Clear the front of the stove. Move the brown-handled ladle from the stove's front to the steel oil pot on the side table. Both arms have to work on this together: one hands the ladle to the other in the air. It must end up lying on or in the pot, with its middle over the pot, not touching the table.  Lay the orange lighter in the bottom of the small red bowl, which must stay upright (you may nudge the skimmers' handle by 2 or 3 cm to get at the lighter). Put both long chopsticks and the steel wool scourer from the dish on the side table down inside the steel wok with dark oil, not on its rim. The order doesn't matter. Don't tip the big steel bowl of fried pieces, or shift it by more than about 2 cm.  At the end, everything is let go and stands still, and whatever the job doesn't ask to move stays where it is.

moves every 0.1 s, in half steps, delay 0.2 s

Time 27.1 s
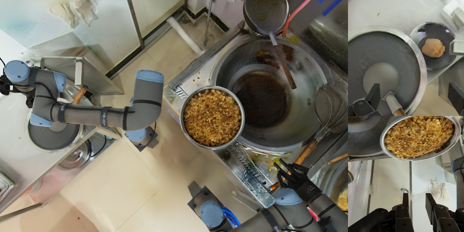C579 R611725242456553572415500448024 L329749320461592496492501600087

hold
hold
hold
hold
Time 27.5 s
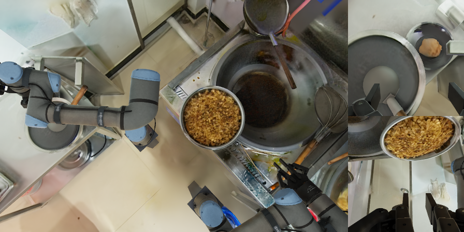C579 R611725242456553572415500448024 L327748320462593499496500600087

L496502502501498498500
L487506506505492496500
L472512511508484491500
L458518519514476485500
L445526525516468482500
L434534530518460478500
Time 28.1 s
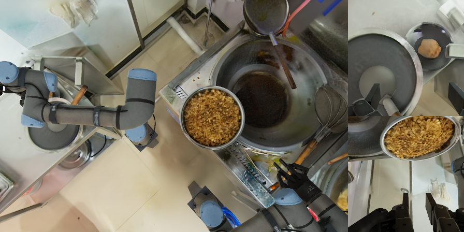C579 R611725242456553572415500448024 L324749321466594499489497599087

L425544534517454476500
L421552536518450471500
L419562539516448470500
L421570540514444469500
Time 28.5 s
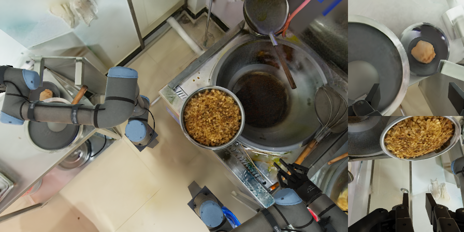C579 R611725242456553572415500448024 L312756327479598503464490593087

L425576541513444468500
L432580538510444469500
L437580537506448468500
L446578535503452472500
